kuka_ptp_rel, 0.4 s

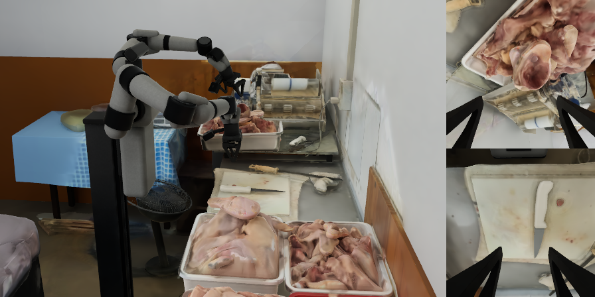R joints -72 35 -73 -117 -26 -17 -79, 344 38 175, 9 1 -100, -2 100 1, 56. L joints -126 90 -109 -105 -21 -27 -70, 303 419 327, 26 36 -89, -80 59 0, 89. Camera 509 -1748 861, -11 93 -34, 99 12 0

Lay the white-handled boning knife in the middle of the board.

END
